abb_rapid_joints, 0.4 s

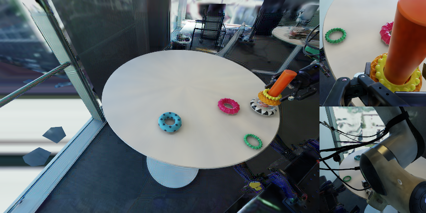R joints -21 20 -22 -133 59 105 26, 412 -139 90, 28 77 -57, 94 -34 0, 81. Camera 279 494 462, 60 -34 -72, -50 -87 0
MoveAbsJ [-21.4,19.6,-21.8,-133.4,58.9,105.2,25.8], vmax, fine, tool0;
g_MoveTo 80.6;

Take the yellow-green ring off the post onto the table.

MoveAbsJ [-21.4,19.7,-21.8,-133.4,59.0,105.3,25.6], vmax, fine, tool0;
g_MoveTo 55.7;
